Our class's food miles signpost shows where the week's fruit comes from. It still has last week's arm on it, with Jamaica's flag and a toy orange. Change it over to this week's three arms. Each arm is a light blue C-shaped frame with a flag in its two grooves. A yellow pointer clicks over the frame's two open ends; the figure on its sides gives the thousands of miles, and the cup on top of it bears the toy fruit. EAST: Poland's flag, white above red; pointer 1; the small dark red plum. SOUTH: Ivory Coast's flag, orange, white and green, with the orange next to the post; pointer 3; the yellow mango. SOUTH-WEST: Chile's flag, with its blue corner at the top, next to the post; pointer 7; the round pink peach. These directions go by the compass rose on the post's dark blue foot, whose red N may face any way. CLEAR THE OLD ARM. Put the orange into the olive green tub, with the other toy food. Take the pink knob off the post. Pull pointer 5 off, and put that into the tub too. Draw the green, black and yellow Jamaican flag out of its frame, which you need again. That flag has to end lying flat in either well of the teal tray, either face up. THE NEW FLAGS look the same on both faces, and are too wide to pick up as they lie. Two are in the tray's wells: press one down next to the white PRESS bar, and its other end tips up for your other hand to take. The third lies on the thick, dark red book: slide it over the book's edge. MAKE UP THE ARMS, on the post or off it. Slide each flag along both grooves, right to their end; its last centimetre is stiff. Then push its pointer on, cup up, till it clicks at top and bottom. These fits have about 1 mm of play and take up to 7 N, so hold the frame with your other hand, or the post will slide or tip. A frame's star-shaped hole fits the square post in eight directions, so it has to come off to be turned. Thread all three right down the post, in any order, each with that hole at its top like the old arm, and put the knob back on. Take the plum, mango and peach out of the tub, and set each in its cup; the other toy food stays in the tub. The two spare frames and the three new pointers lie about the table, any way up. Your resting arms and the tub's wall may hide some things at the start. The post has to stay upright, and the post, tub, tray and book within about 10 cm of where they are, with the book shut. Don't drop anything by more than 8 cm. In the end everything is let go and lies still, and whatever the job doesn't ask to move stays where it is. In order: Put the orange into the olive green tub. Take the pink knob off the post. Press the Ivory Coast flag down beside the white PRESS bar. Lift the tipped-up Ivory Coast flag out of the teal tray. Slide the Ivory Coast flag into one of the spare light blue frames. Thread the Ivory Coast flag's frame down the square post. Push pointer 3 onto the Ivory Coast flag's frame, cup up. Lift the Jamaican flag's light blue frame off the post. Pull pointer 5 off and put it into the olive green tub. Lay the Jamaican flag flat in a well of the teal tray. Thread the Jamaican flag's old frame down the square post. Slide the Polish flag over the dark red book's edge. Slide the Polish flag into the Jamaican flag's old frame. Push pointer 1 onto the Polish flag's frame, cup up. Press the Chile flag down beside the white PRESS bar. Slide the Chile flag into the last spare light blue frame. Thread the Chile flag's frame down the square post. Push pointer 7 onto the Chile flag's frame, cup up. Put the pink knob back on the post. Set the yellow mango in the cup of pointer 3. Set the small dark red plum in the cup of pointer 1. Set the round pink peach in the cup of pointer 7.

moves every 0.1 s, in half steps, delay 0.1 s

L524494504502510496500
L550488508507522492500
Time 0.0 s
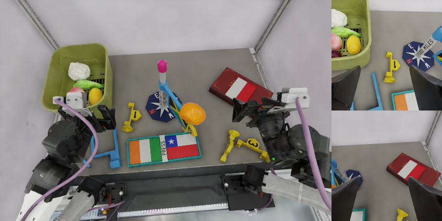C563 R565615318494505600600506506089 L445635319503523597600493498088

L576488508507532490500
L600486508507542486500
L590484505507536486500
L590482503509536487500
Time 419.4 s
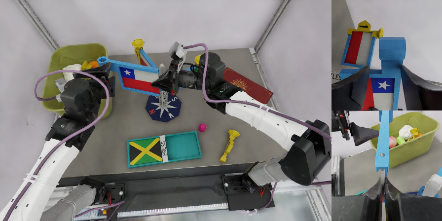C563 R490625341403505524525519595004 L452619349492524597503403524056

R497496488500494500497 L504482502
R502496506 L502492498
R510498527500514500497 L506496496
R510498527500514500497 L506498496
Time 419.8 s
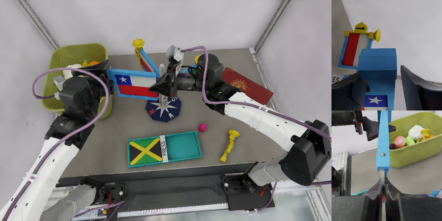C563 R488625336401505515516519597004 L452617349491522597504403523056

R510498527500514500497 L506498496
R510498525500514500497 L504498496
R508498523500512500497 L504498496
R507498519500510500497 L504498496
R505496514500508500497 L502500496
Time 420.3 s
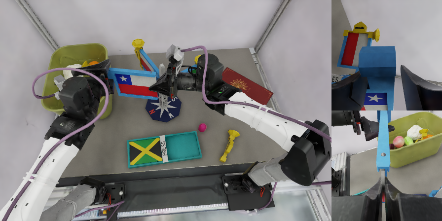C563 R488625337402505517518519597004 L452617349492522597504403522056

R503496508
R504496504 L498504498
R502496500 L496506500
L498506500
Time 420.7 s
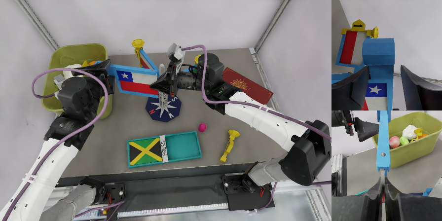C563 R489625339402506521522519596004 L453616349493521598503402521056

R500498496 L498508500
R498498496 L498508500
R498498496 L498508500
R500498496 L496508502
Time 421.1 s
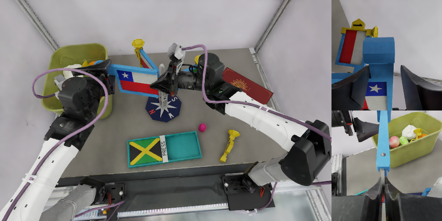C563 R489625340402506521522519596004 L453616349493521598503402521056

R500498496 L496508502
R500498496 L496508500
R500498496 L496508500
R500498496 L498506500498498500460
L498508500498498500460
L498506500498498500460
R498504496 L496504502498498500463
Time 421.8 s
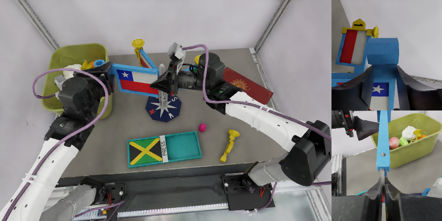C563 R489624340402505521522518596004 L453616349493521597503402522038

R498504496 L498504502498498502463
R498504496 L498504502498498502463
R498504496 L498504502
R498504498 L498504502
L498504502
L498504502
L498504502
L498504502
L498504502
L498502502
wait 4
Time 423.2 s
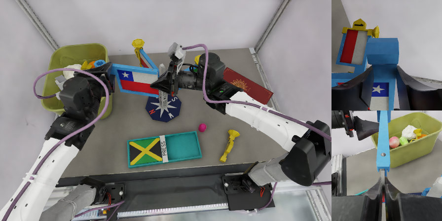C563 R489625340402505521522519596004 L453617349493522597503403522038

hold
R500500500500498502527
R500500500500498502527
R500500500500500500523
R500508504 L506480498508504495490
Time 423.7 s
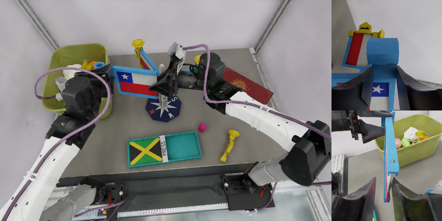C563 R489623339402503519519518597030 L452620349490527596505404527038

R502510506496504498500 L508472497513506493490
R503510508496504498500 L508472497511506493490
R503510508496504498500 L508472499511506493490
R514514499496502496500 L508474499510506495490
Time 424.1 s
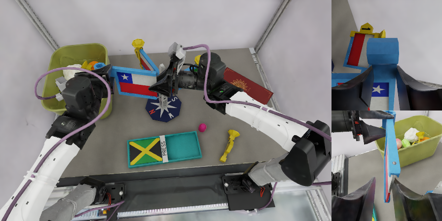C563 R489623339402503519519518597030 L452620349490526596505404526038

R527516492494500494500 L508480499508504495490
R555530492493504487500 L506486498506504496490
R577538492493508483500 L502496500
R561534491495506486500
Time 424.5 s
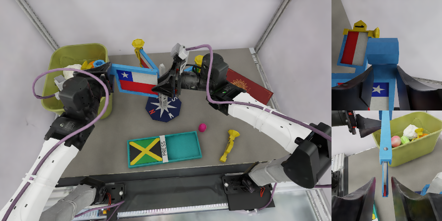C563 R493625339402506521522520596030 L453616349492522597504402522038

R559546488496506480500 L500508500
R557560486494508473500 L498510500
R565576487492510467500 L498510500
R573582485493512463500 L498510502
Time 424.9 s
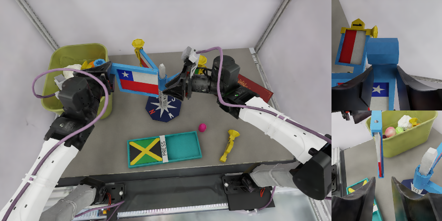C563 R502628337404513525527519594030 L453616349494521598503402521038

R575584484493514461500 L498510500
R574588481493514459500 L498510500
R578590478493514457500 L498510500
R582590476493512457500 L498510500
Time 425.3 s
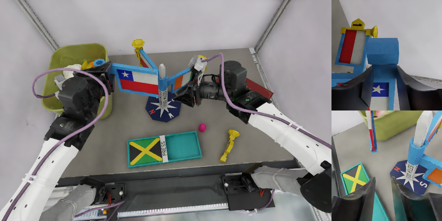C563 R513637334410530532537516591030 L453616349493521598503402521038

R584588476493512457500 L498508500
R584586472491510455500 L498506500
R585584468491508455500 L498504500
R585584464491508455500
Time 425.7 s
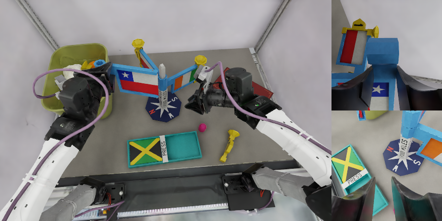C563 R523645331418545536545510589030 L453616349493521597503402522038

R587584460489508455500
R590584457487506455500
R590580457487504455500
R590580453485504455500
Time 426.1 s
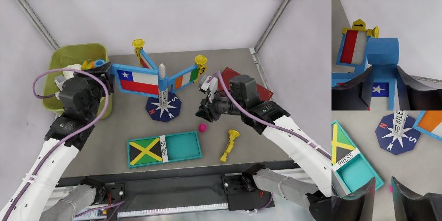C563 R534654326429559539550504586030 L453616349493521597503402522038

R590578449485502455500
R590576445485500455500
R569560457487500465500
R572554455487498463500
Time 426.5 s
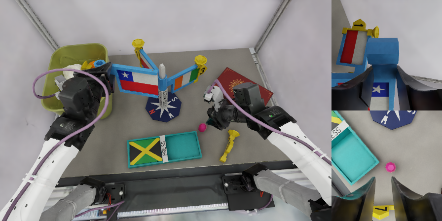C563 R543661321440571538553499585030 L453617349493521597504402522038

R576550452487498461500
R584550448487498459500
R591554441485498459500
R593556437483498457500
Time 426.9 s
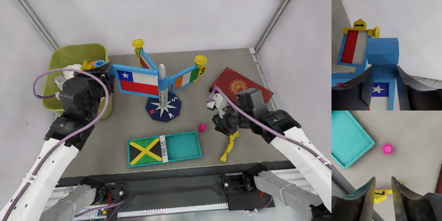C563 R552665317451579537553493585030 L453617349493522597504403522038

R579554442483498463500
R571556441479496464500
R560556446478496468500
R554554450476496472500
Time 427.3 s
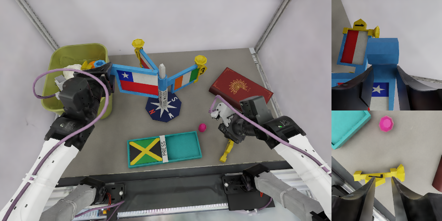C563 R563671310465588534552488585030 L453617349493522597504403522038

R546550451478496476500
R539542457480496478500
R533536460481494483500
R529530466483496485500
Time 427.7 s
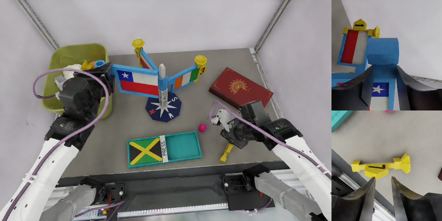C563 R567676306472592528551489586030 L453617349493522597504403522038

R524526468483496487500
R522526468483496487500
R522526468483496489500
R522526468483496489500
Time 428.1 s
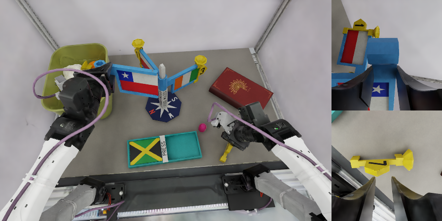C563 R568678305475593526550489586030 L453617349493522597504403522038

R521526467483496489500
R518524469485496489500
R516522471485496491500
R514518473487496491500
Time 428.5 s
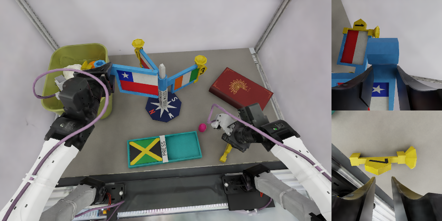C563 R570680303477594524550490586030 L453617349493522597504403522038

R512514475486496493500
R512514477486496493500
R512514477486496493500
R512514477486496493500
R510512479488498495500
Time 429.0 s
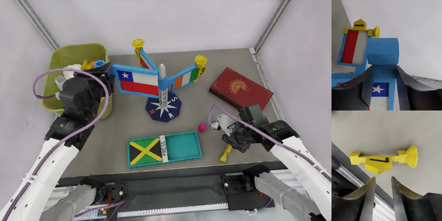C563 R570680302478595522549491587030 L453617349493522597504403522038

R507508484492498495500
R505504492
R502502496
hold
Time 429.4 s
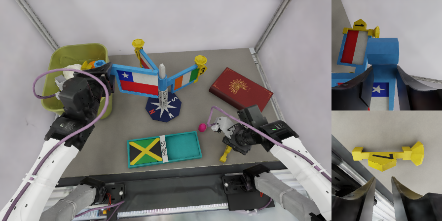C563 R571681301479596519548493587030 L453617349493522597504403522038

hold
hold
hold
R500500502500500502540
R500500502500500502540
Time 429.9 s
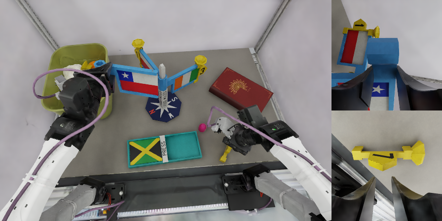C563 R571681300480596519548493588042 L453617349493522597504403522038

R498500502500500502528
hold
hold
hold
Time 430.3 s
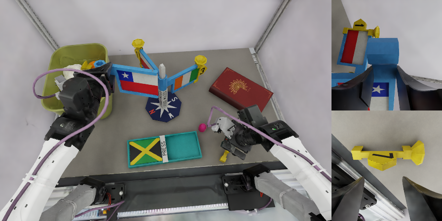C563 R571682300480596519548493588070 L453617349493522597504403522038

hold
R494508502
R490516503
R488524503
R483526507
R483528511
R483526513
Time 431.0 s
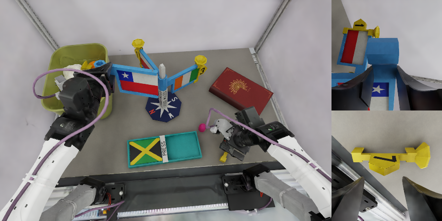C563 R571686300480597517547494588070 L453617349493522597504403522038

R485524515
R487514513506502502500
R489512513506502502500
R489512513
